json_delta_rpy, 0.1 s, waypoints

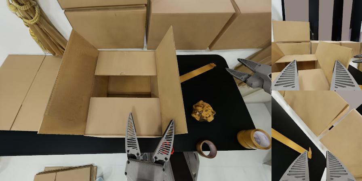R 701 -303 185, 85 18 -49, 48 -65 58, 59. L 381 192 339, 98 -17 -5, -17 -99 1, 119. Camera 321 238 698, 40 0 -91, 0 -100 0

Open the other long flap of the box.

{"right": {"position": {"x": 0.4, "y": 0.3, "z": -0.4}, "rotation": {"roll": 0.1, "pitch": 0.0, "yaw": 0.0}, "grip": 0.50}, "left": {"position": {"x": -0.1, "y": -33.5, "z": -23.6}, "rotation": {"roll": 0.1, "pitch": -0.3, "yaw": 0.0}, "grip": 1.00}}
